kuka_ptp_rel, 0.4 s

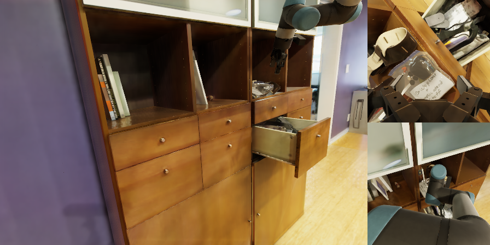R joints -210 -63 100 -153 -85 93, 687 -214 144, 42 -13 -90, -75 50 -43, 85. Camera 3 605 131, 90 -38 -23, -41 -91 -9

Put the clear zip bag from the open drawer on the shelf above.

END
